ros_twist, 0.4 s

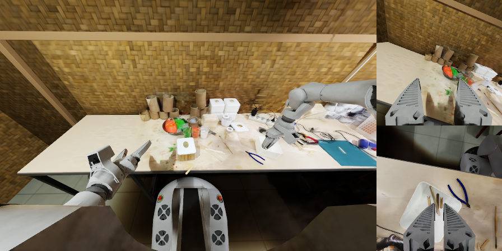R 339 -515 50, 0 1 -100, -18 98 1, 27. L 211 265 221, 92 1 -39, 15 -94 32, 119. Base. Camera -107 22 637, 75 -1 -66, 0 -100 1

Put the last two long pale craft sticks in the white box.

right_twist: {linear: {x: 0.003, y: 0.041, z: 0.135}, angular: {x: 0.00, y: 0.00, z: 0.14}}
right_gripper: {position: 0.028}
left_twist: {linear: {x: 0.000, y: 0.000, z: 0.000}, angular: {x: 0.00, y: 0.00, z: 0.00}}
left_gripper: {position: 0.119}
cmd_vel: {linear: {x: 0.000, y: 0.000}, angular: {z: 0.000}}
